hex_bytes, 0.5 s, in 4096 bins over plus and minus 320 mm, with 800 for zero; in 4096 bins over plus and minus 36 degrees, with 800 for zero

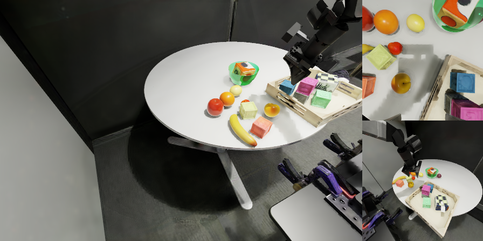R 410 387 577, -29 91 31, 66 -5 75, 69. Camera 559, -6 71 70, 100 8 0

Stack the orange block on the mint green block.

7D74808EC8547AD895007
